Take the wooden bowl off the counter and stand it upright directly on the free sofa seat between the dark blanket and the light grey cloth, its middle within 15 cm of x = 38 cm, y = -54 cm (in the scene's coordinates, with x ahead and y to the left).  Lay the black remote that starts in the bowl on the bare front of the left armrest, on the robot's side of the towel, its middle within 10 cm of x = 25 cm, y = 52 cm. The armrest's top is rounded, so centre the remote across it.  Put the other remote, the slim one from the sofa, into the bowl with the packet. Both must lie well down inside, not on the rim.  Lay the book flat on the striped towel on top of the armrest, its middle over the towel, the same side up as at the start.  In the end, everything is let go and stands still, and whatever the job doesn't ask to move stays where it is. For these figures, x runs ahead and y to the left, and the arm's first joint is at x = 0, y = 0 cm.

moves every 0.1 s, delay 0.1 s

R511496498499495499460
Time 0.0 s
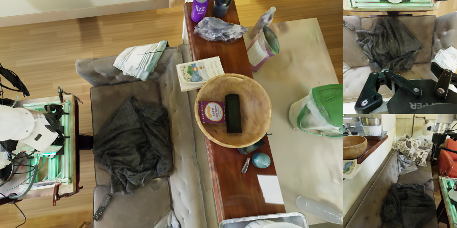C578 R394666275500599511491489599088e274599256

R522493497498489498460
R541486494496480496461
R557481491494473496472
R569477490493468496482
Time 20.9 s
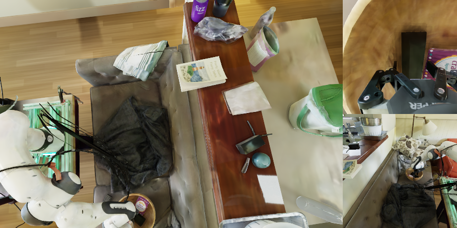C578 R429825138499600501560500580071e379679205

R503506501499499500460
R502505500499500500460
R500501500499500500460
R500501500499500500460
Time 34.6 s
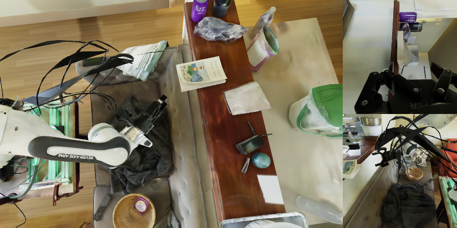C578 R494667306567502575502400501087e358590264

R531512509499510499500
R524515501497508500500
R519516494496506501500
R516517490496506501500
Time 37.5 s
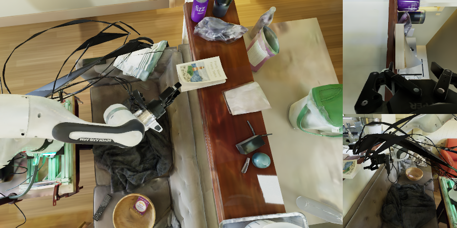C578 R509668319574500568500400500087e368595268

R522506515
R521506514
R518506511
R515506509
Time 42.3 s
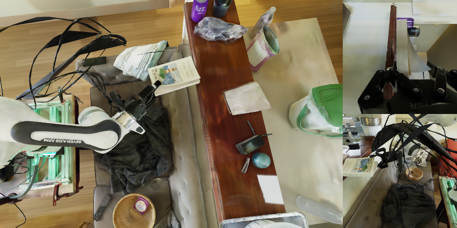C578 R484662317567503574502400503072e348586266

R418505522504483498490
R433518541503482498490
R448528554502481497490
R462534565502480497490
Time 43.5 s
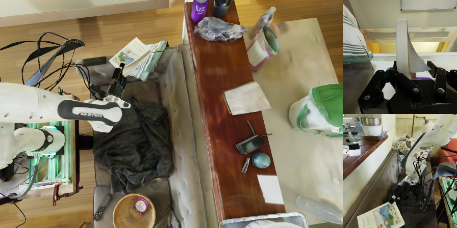C578 R435703363520505598502400504072e367596276

R493561569505479498490
R495561563506480498490
R497561558506481498490
R501558550506483498490
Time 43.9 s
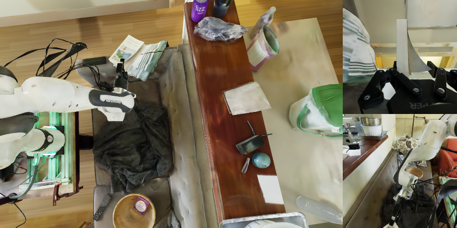C578 R429720377504505600502400505072e381609283

R503556544506485498490
R506551534506489498490
R508547526506491499490
R509540518506494499490
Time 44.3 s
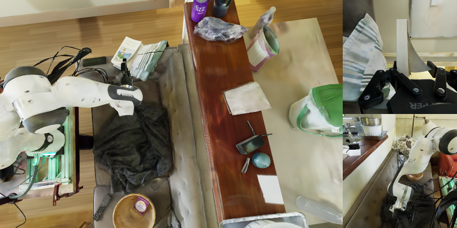C578 R426739387492505600501400506072e391626290

R510534513506495499490
R510526510506496498490
R509519509506497498490
R508511509506497498490
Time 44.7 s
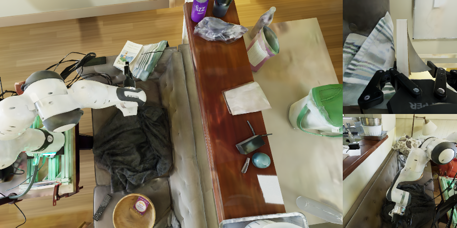C578 R427752389490505599502400505072e395638292

R507504509506497499490
R506499509505497499490
R506495508505496499490
R505494508505496499490
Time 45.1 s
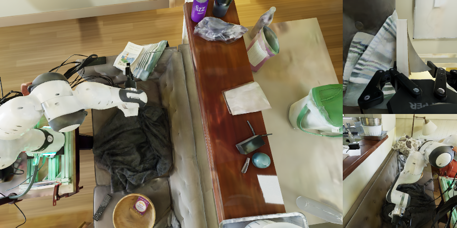C578 R427755389490504599501400504072e397642293

R505494508504497499490
R504494507504497499490
R504496506504497499490
R503497504503498500490
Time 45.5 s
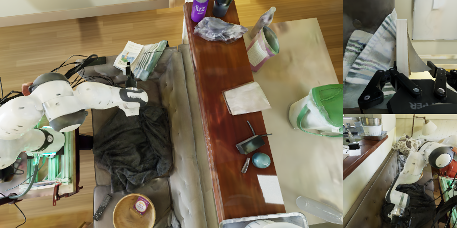C578 R428754390488502599500400502072e397643293

R503499502
R502500501
hold
hold
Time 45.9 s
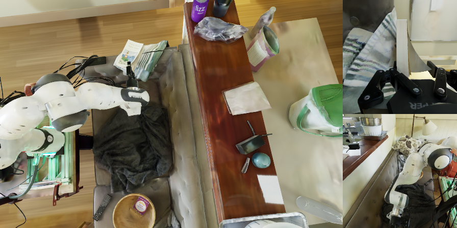C578 R429754391487500599500400500072e397645293

hold
hold
hold
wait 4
R499499499500500500516
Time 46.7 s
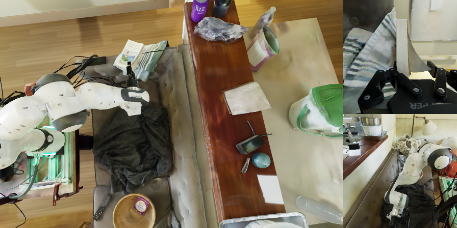C578 R429754391487500599500400500072e397645293

R499499499500500500516
R499501499500500500516
R500504499499500500510
R502506483
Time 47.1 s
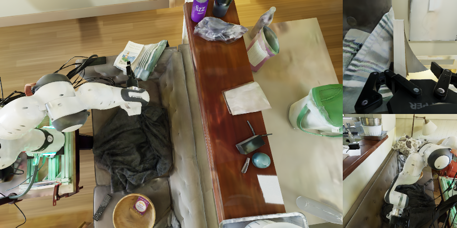C578 R429753391487498599500400498087e397645293

R504506467
R506506452
R507505442
R507502432494504504474
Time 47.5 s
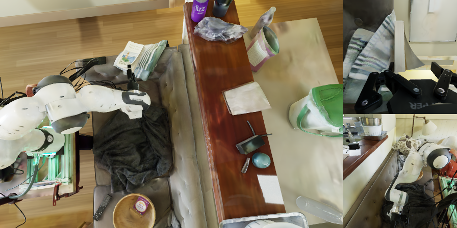C578 R430753384486499599500400499088e398644291

R506500426490505507474
R503496422482508514477
R501491420476511519488
R499489419470512523500
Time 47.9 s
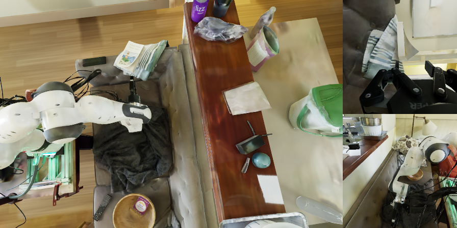C578 R434754362491506599509401507063e398638283

R497488418466513525500
R496488418465513526500
R495488417465514526500
R493492415465515526500
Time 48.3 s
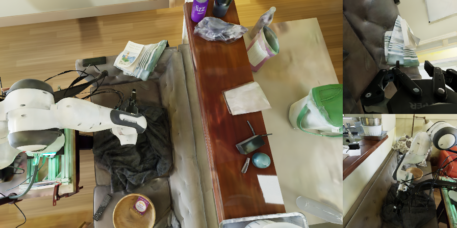C578 R437751338497533594536413532062e391620277

R492496413465516526500
R487502410467517524500
R484507407468519523500
R479514405471521520500
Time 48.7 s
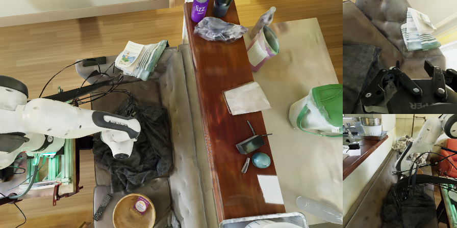C578 R436749312497561580563440549062e380606274

R476519404473521518500
R471524406476522515500
R469527407478522513500
R467530409480522511500
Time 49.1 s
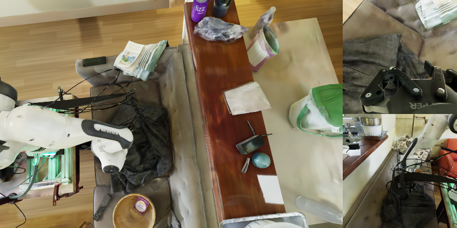C578 R428755280499579561585468543062e376602270

R465531410481522509500
R465533409481521508500
R465536408482521508500
R466538407482522508500
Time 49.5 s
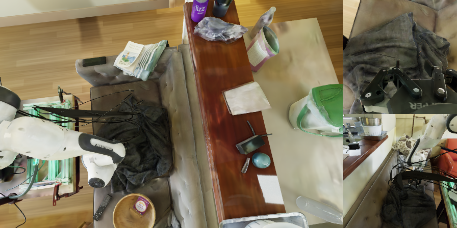C578 R419762258502587549594481529062e377602267

R467540407482522508500
R467541406482522508500
R467541406481522509500
R469541405481522509500
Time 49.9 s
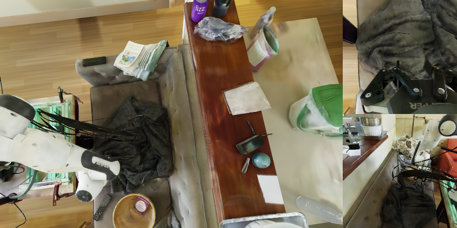C578 R408770233505593535599492508062e382607261

R470542404481522509500
R469543404482521508500
R468545403483520508500
R466546404484518508500
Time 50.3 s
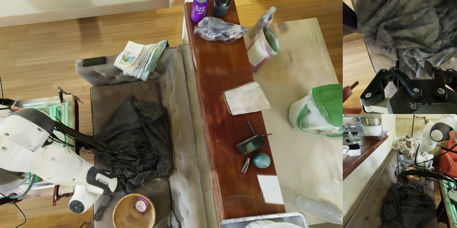C578 R398779208503598520599500486062e389617254

R465547405485517508500
R464549408486515508500
R463550409486514508500
R463551413488512507500
